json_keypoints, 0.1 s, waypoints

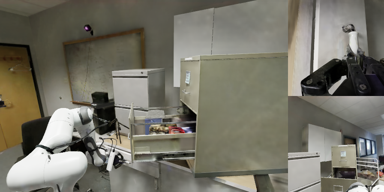R 608 191 -85, 76 -49 -43, -51 -4 -86, 12. Camera -180 -550 739, 82 53 -22, 54 -84 -4
{"arm": {"points": [516.8, 249.0, -32.9, 616.1, 191.1, -70.9, 599.5, 189.9, -98.7]}}

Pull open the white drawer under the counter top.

{"arm": {"points": [451.3, 245.5, -18.5, 538.7, 186.5, -76.8, 525.7, 185.8, -92.1]}}
